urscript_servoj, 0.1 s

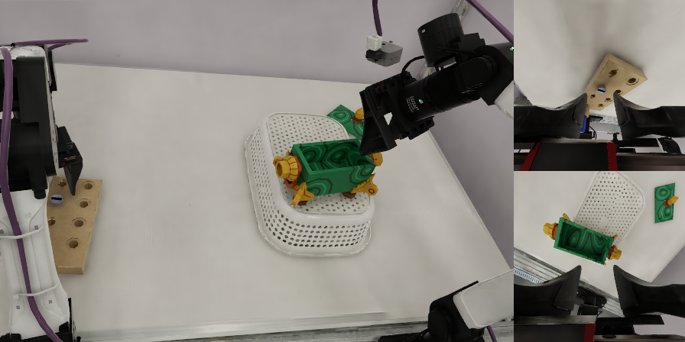R joints 17 75 83 -63 -8 -10, 279 -196 246, 49 29 -82, 51 -86 0, 67. L joints 8 112 84 -62 -1 -16, 325 344 52, -1 1 -100, 41 -91 -1, 56. Camera -249 190 731, 66 -24 -71, -15 -97 19
servoj([0.3018, 1.3144, 1.4477, -1.1005, -0.1347, -0.1796]) # right
rq_move(66) # right
servoj([0.1413, 1.9521, 1.4623, -1.0856, -0.0165, -0.2757]) # left
rq_move(98) # left

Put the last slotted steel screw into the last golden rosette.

rq_move(67) # right
servoj([0.1325, 1.9657, 1.4428, -1.0496, -0.0168, -0.2498]) # left
rq_move(101) # left
